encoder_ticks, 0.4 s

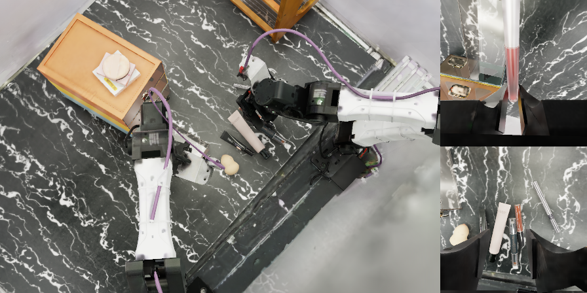R joints 35 56 38 -32 15 26, 228 -182 113, 66 14 -74, 9 -99 -10, 56. L joints -40 107 96 -76 5 112, 302 68 136, 0 -10 -100, -45 89 -9, 14. Camera 46 119 1264, 14 -15 -98, -71 -70 0
2446,2689,2481,1690,2214,2349,56,1589,3270,3145,1188,2102,3325,14

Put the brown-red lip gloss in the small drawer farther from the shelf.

2309,2764,2423,1823,2039,2223,56,1589,3398,3293,1209,2133,3328,0
